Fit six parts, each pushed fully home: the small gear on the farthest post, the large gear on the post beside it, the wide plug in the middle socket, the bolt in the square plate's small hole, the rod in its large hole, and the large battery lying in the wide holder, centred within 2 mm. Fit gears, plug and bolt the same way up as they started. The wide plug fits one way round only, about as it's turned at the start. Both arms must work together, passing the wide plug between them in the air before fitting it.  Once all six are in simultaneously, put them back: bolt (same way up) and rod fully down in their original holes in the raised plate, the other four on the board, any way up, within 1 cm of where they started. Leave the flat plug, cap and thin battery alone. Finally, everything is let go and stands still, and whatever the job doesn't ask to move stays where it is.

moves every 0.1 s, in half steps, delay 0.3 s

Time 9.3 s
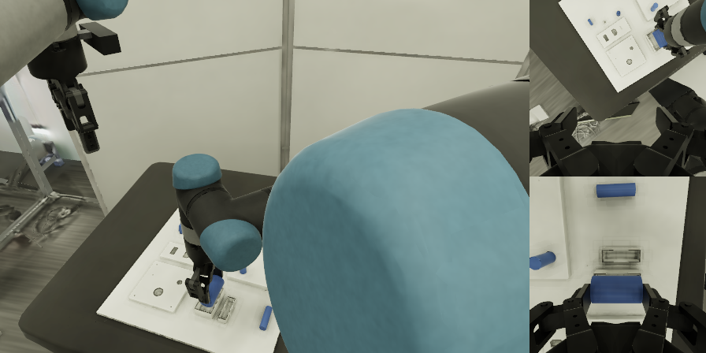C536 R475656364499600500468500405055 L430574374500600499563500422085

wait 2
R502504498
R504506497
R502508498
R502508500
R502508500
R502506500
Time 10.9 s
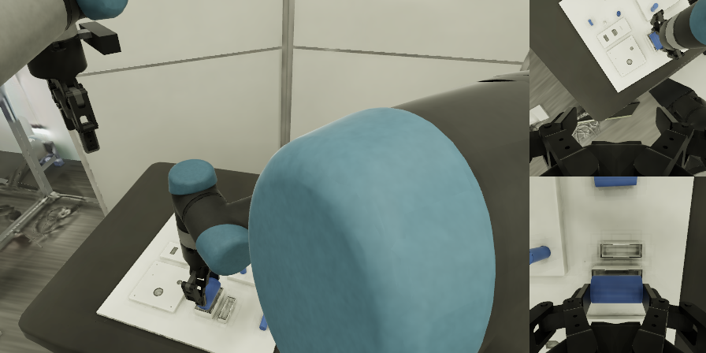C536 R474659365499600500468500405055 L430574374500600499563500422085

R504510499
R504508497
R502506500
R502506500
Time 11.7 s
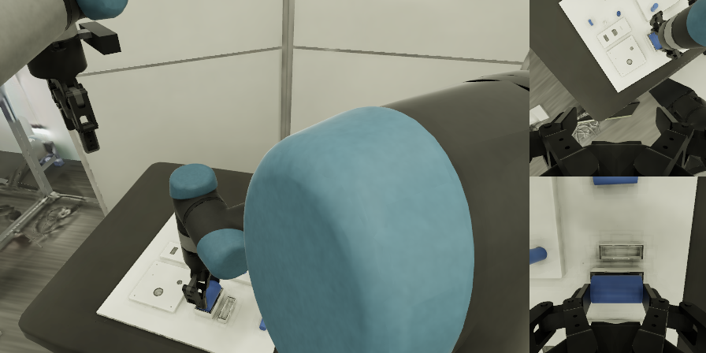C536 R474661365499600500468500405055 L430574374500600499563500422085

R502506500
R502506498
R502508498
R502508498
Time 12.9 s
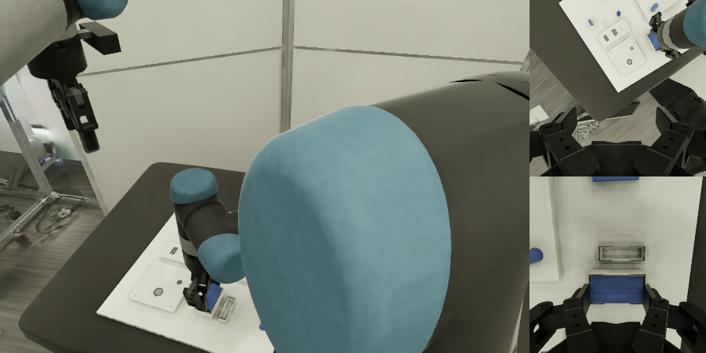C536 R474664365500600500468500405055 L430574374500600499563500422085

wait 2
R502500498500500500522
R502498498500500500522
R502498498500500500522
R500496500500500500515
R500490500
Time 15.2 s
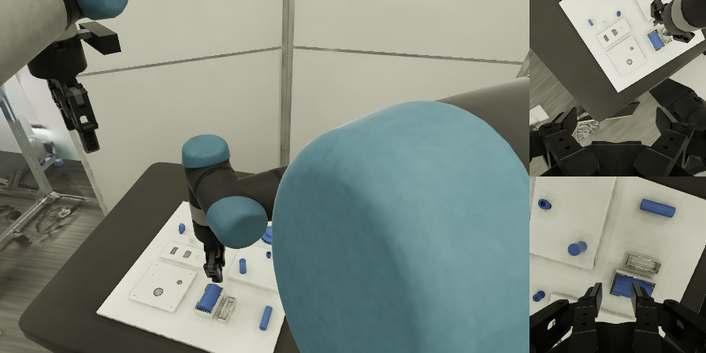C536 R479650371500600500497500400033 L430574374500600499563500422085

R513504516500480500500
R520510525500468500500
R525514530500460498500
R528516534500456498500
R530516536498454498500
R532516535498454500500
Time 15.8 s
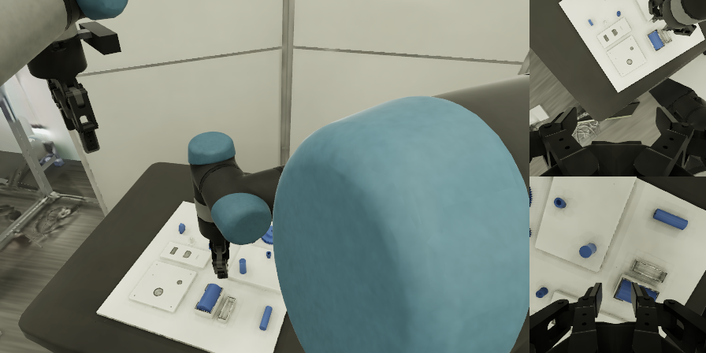C536 R482651374500600501514501401033 L430574374500600499563500422085

R530516534498456500500
R527516528500462500500
R522514521500470500500
R514510514500482500500
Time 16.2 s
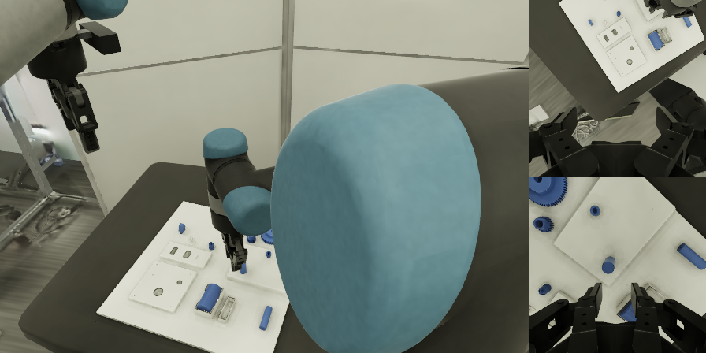C536 R487653380500600500539500408033 L430574374500600499563500422085

R507508505498492500500
R502508500
R500508498
R500508500
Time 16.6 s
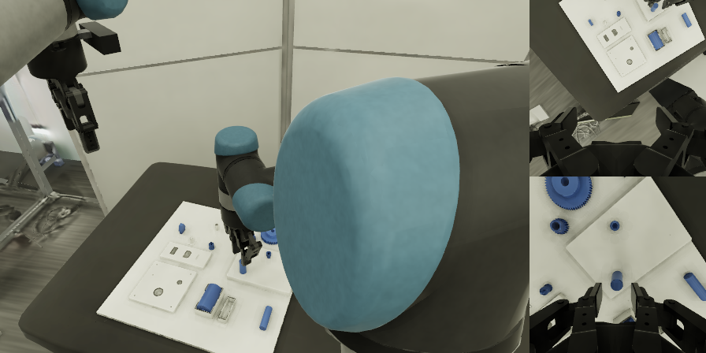C536 R491654384499600501554501416033 L430574374500600499563500422085

R500508500
R500504500
hold
hold
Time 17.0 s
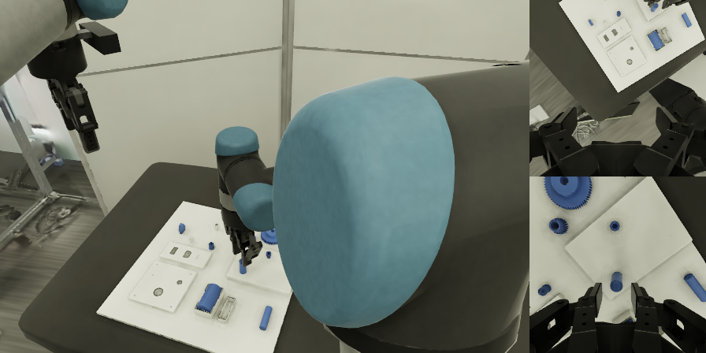C536 R491654384499600500555500416033 L430574374500600499563500422085

hold
R500510502
R500520502
R502528500
R502526498
R502520498
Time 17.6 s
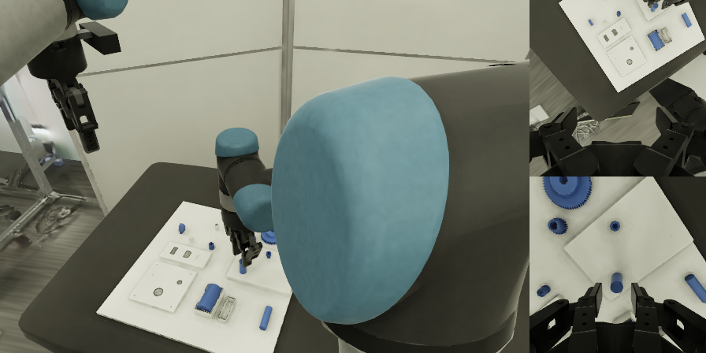C536 R491656384499600500555500416033 L430574374500600499563500422085

R502514498
R501508496
R501506496
R502504498
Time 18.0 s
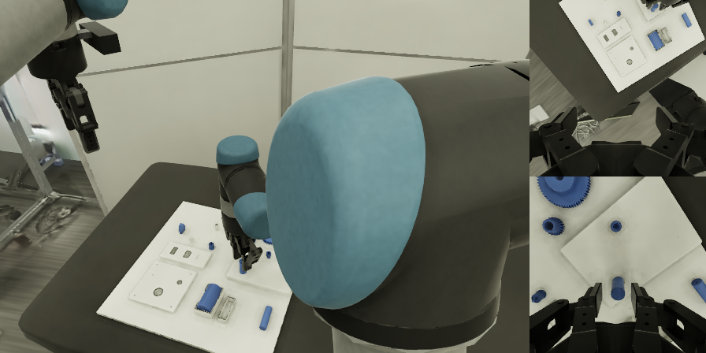C536 R491659384499600500555500416033 L430574374500600499563500422085

R502504498
R502502498500500498467
R500500498500500498467
R500500498500500500470
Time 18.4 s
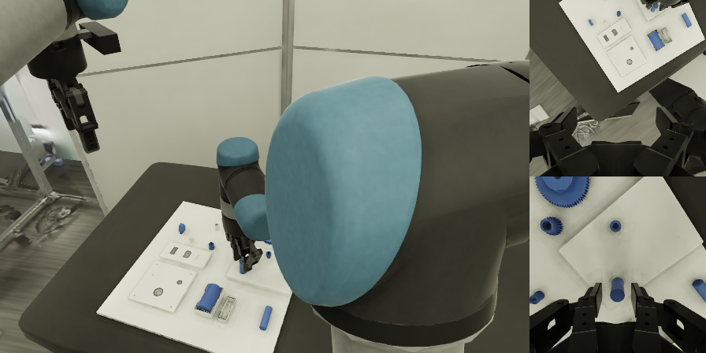C536 R491660384499600500555500416033 L430574374500600499563500422085

R500500500500500500485
R500500500500500500485
R500500500500500500485
hold
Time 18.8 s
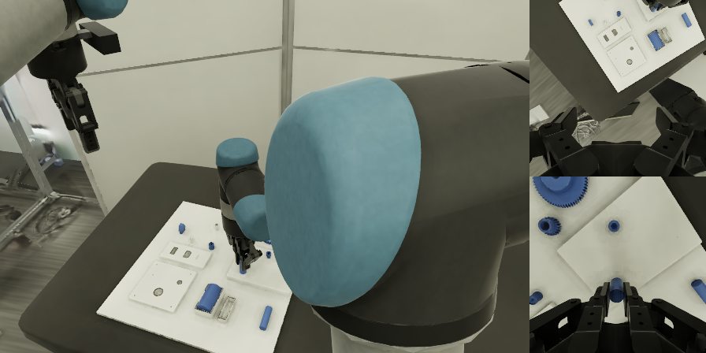C536 R491660384500600500554500416015 L430574374500600499563500422085

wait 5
R498498500
R498496500
R498492502
R498486502
R496480503
R497476505
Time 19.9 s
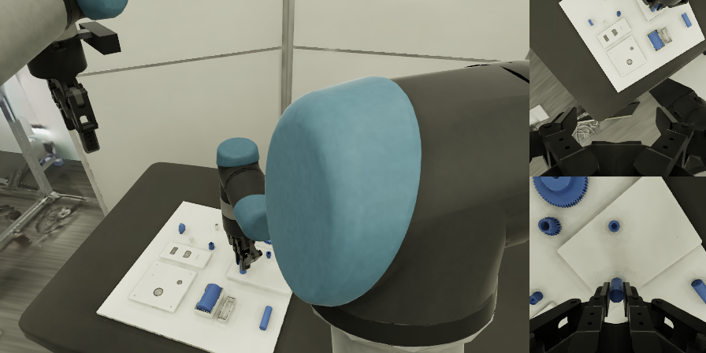C536 R491660384500600500554500416015 L430574374500600499563500422085

R498476502
R500478500
R500450500
R500422500
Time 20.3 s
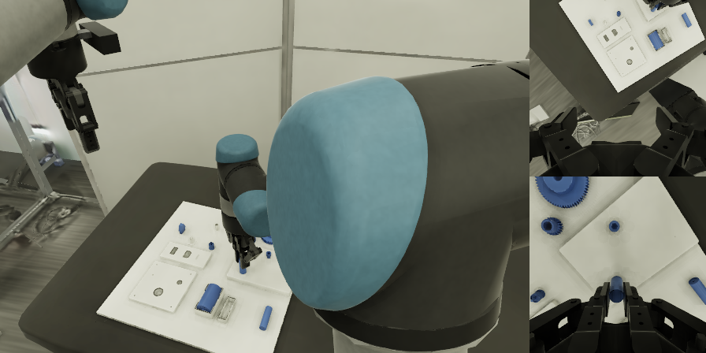C536 R491658384500600499554499416015 L430574374500600499563500422085

R498432502
R498466502
R499490504
R498492502
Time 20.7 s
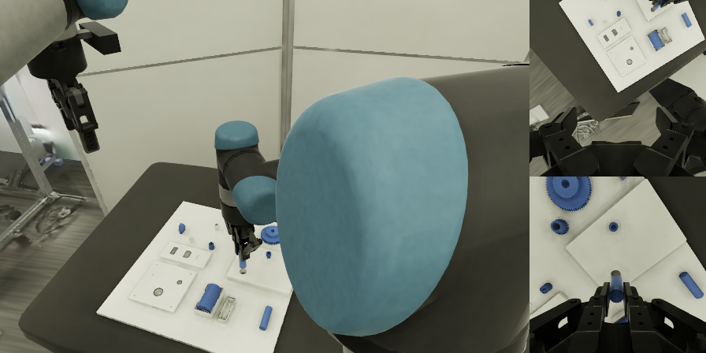C536 R491650383500600499554499416015 L430574374500600499563500422085

R498492502
R498494502
R500496502
hold
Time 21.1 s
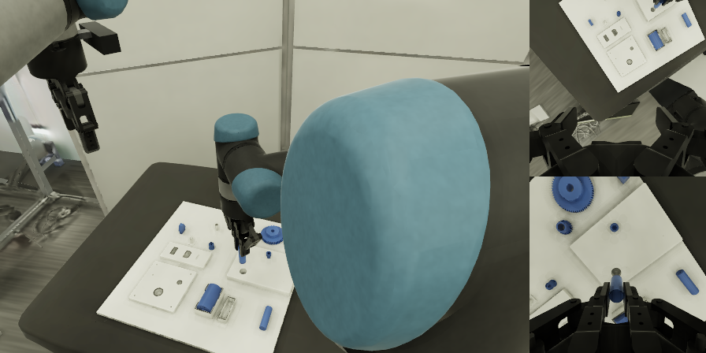C536 R491648384500600500554500416015 L430574374500600499563500422085

hold
hold
hold
L465470508
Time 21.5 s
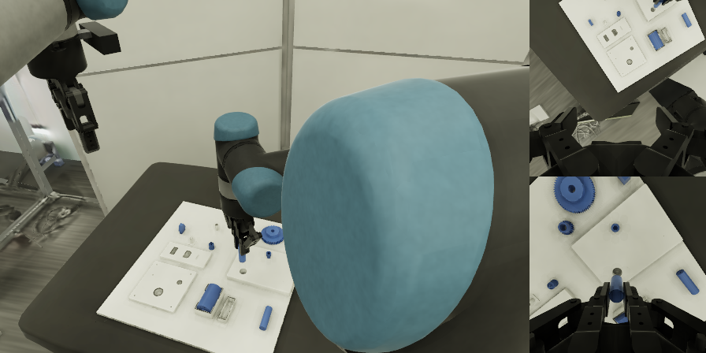C536 R491647384500600500554500416015 L430574374500600499563500422085

L431440513
L404416517
L405416517
L439446512
L475476506
hold
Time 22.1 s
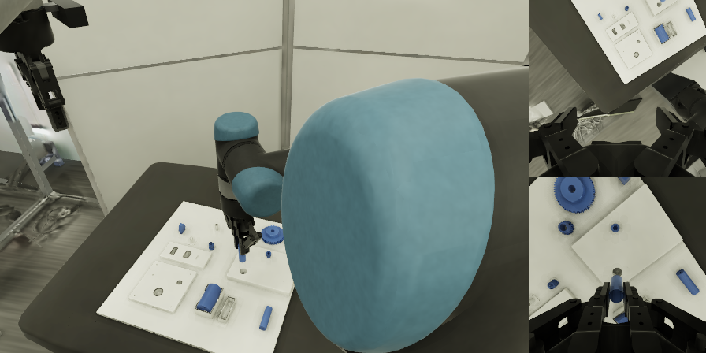C536 R491647384500600500554500416015 L417564376500600499563500422085

hold
R471504498498496498490
R402514493493484493490
R316530476486468488490
R263546448481458485490
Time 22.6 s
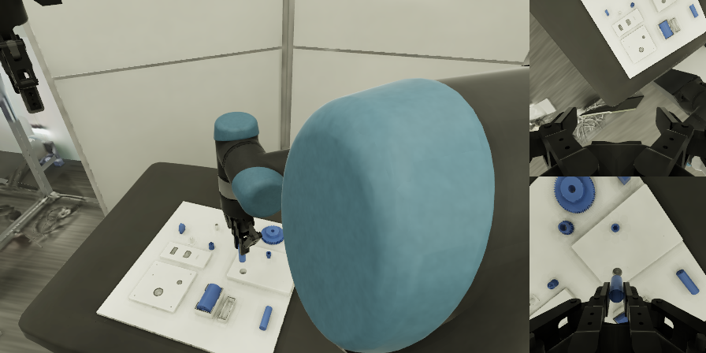C536 R490647384500600500555500416015 L412559378500600499563499422085

R270552427483460484490
R336544433488472488490
R421526462495486493490
R480512489
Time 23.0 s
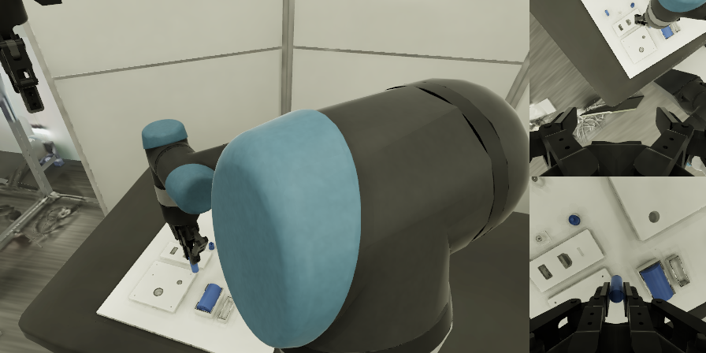C536 R453653376509599491571488431015 L412559378500600499563500422085

R500508498
R500508498
R500508498
R500506498
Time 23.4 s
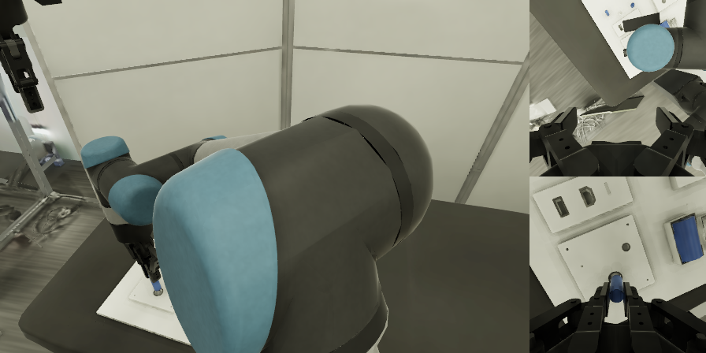C536 R444655372512599490575484436015 L412559378500600499563500422085

R500504500
hold
hold
hold
hold
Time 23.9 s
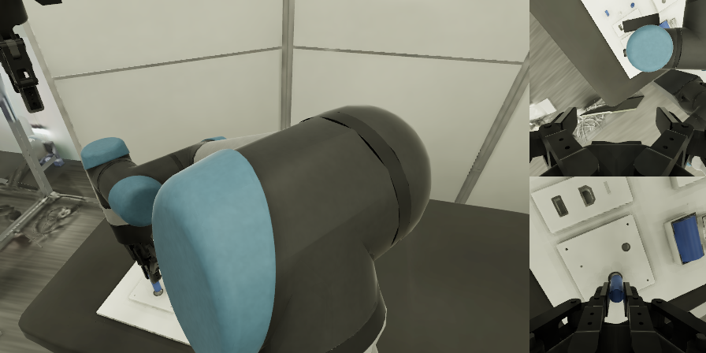C536 R444656372512599490575484436015 L412559378500600499563500422085

R502504498498500502490
R504506497494500503490
R502508498
R500506502
R500506502
R500504502
hold
R500504502
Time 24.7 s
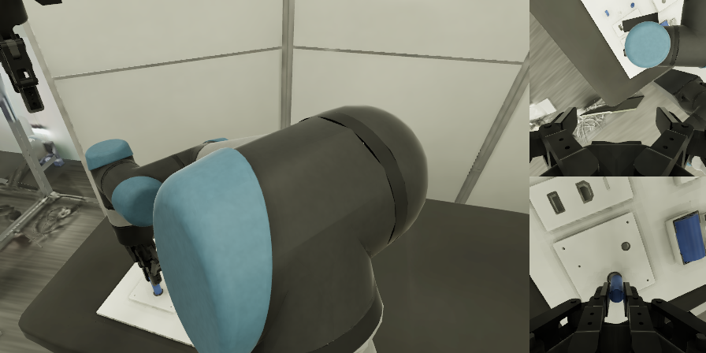C536 R444658371512599487575483436015 L412559378500600499563500422085

R498504502
R498504502
hold
R500500500503500504490
R500500500505500505490
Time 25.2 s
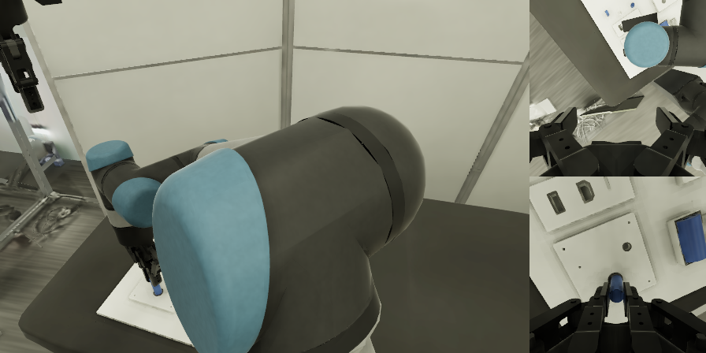C536 R444658372511599487575483436015 L412559378500600499563500422085

R502500500507500507490
R504500497507500509490
R504498497508500511490
R502494498505500507490
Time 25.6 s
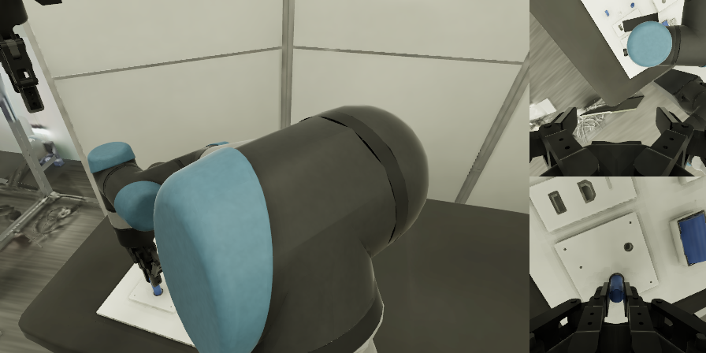C536 R444659372509599490576486436015 L412559378500600499563500422085

R502494500505500505490
R502494498505500507490
R504494497507500507490
R504494497505500507490
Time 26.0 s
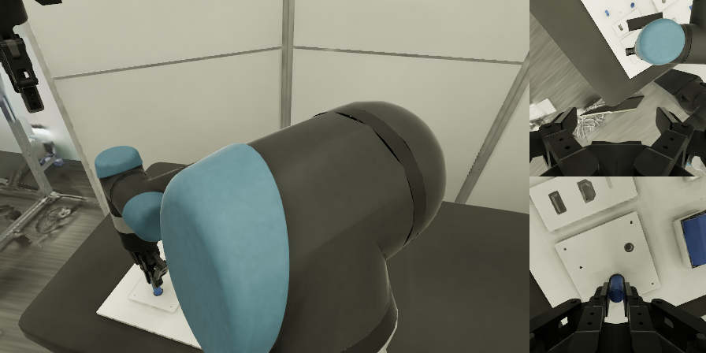C536 R444659371505600493576492436015 L412559378500600499563500422085

R504496497505500505490
R502496498505500505490
R502498500
R502498500
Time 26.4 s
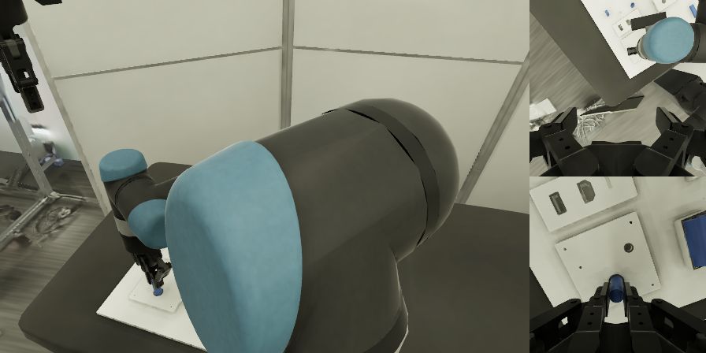C536 R444660371501600496576496436015 L412559378500600499563500422085

hold
R500498498
R500498500
R500500500
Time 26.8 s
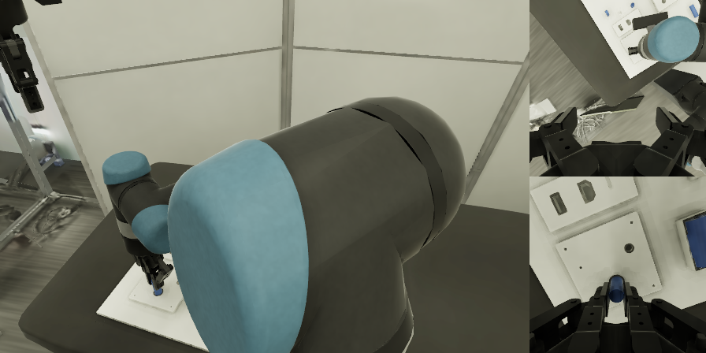C536 R445660371500600498576499436015 L412559378500600499563500422085

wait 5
R502500500500500500518
R502498500500500500518
R500498500500500500518
R500496500500500500508
R500480500
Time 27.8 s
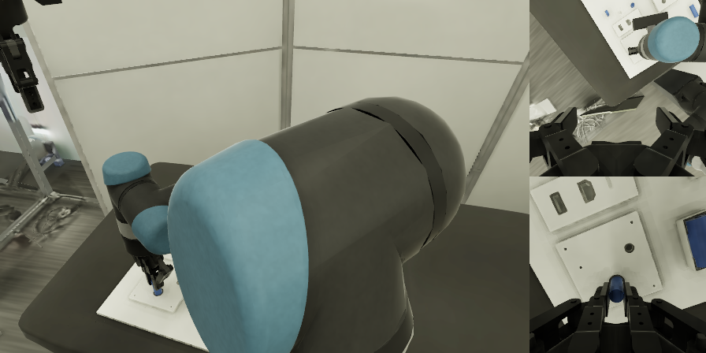C536 R445660371500600498576499436020 L412559378500600499563500422085

R500462500
R522432509500518500500
R544412519502534500500
R537434518502530500500
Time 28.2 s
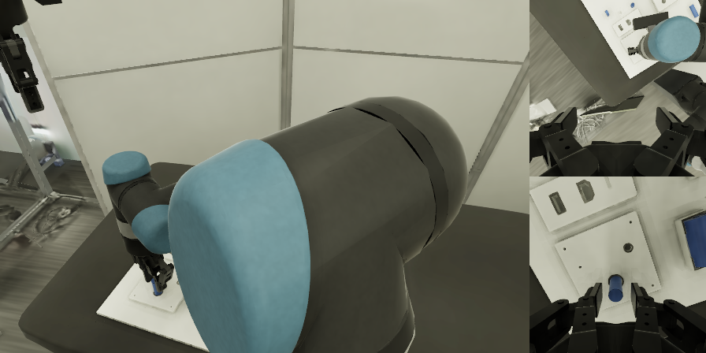C536 R445658371500600497576498436033 L412559378500600499563500422085

R515468508502512500500
R500496500
R500496502
R500496502
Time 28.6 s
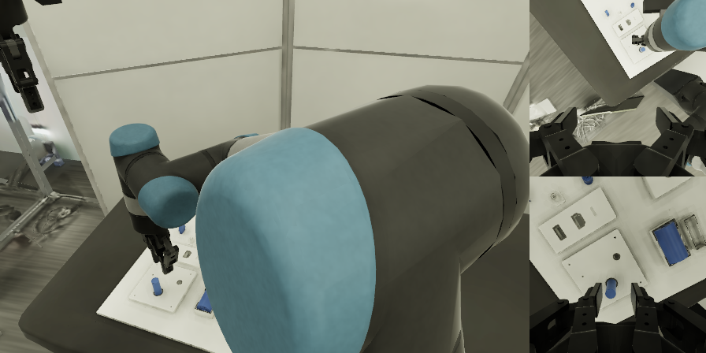C536 R450647373500600498566499425033 L412559378500600499563500422085

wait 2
R523504517500504502500
R585520553502512502500
R667540593502524500500
R730554610502534498500
R750556596502536498500
R727548565502532500500
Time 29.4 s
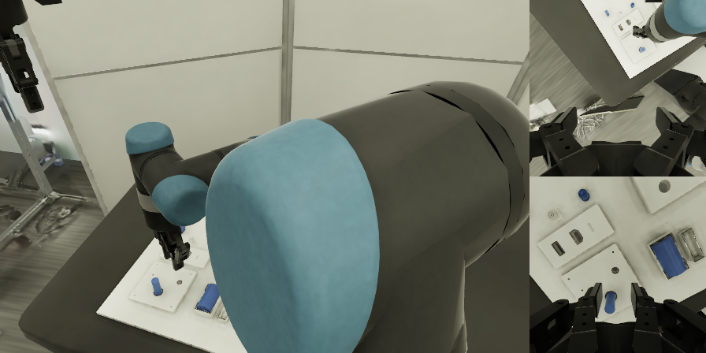C536 R459650379499600499562500422033 L412559378500600499563500422085

R657532534500522500500
R573514513500510500500
R519504503
hold
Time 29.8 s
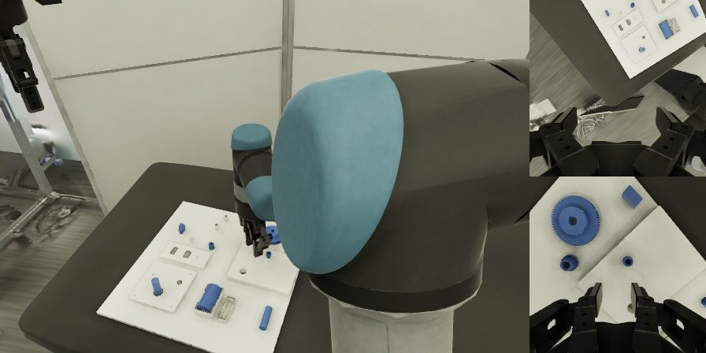C536 R501659394500600500545500411033 L412559378500600499563500422085

hold
hold
R497504494
R494506491
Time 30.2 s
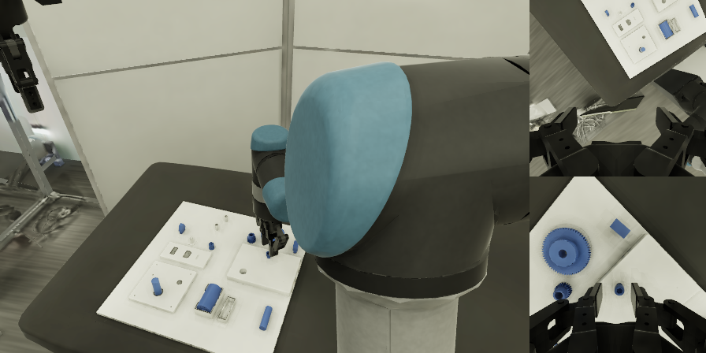C536 R507660395500600500543500410033 L412559378500600499563500422085

R494512491
R497516496
R498518498
R498518498
R500514498
R500512498
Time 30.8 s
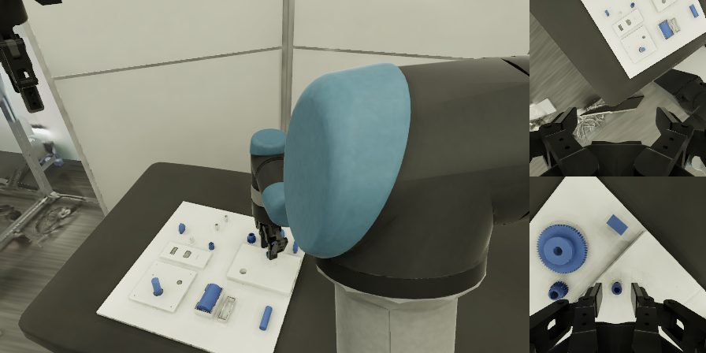C536 R506662395500600500543500410033 L412559378500600499563500422085

R500508498
R499508496
R499508496
R500508498
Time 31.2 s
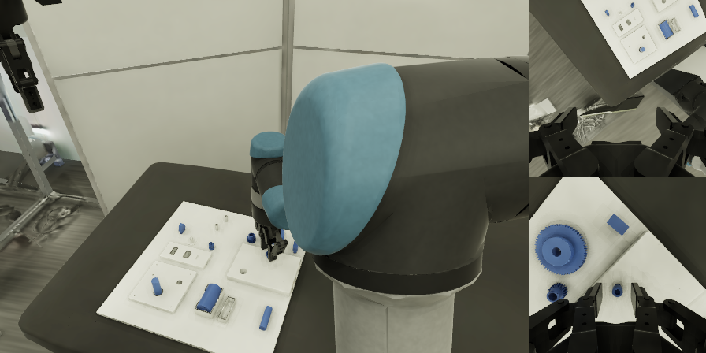C536 R506663395500600501543500410033 L412559378500600499563500422085

R500504500500498500467
R498502500500498500467
R498500500500500500470
R500500500500500500485
R500500500500500500488
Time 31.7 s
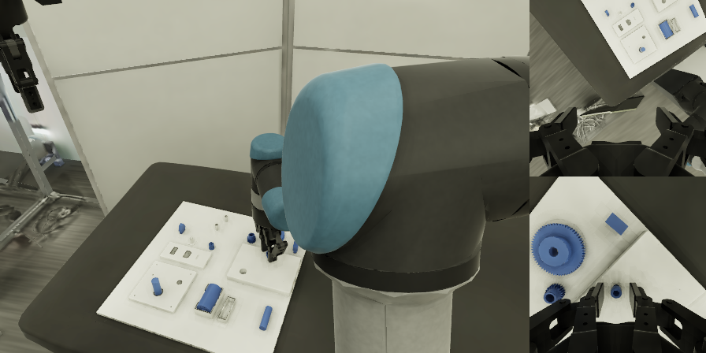C536 R506664394500600500543500410015 L412559378500600499563500422085

R500500500500500500488
R500500500500500500488
hold
hold
